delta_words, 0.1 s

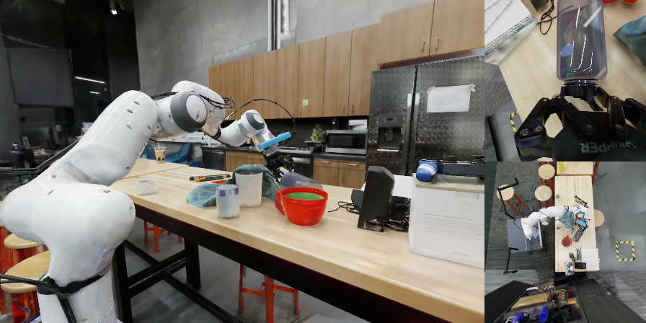R 175 239 951, 42 83 -37, -91 34 -24, 65. Camera 288, -1 16 99, 100 4 0

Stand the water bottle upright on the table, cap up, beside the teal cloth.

R up 26 near 1 tipaway 7 tipleft 2 close 40
